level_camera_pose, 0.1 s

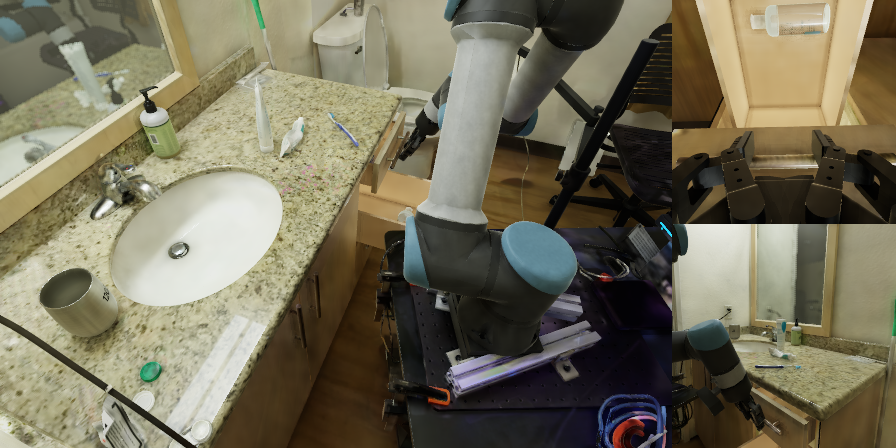R 220 705 956, -38 91 16, -38 1 -92, 53. Camera 618, 0 74 67, 100 0 0
R555676489462591516462501408053

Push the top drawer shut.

R549677491456588518462500407053
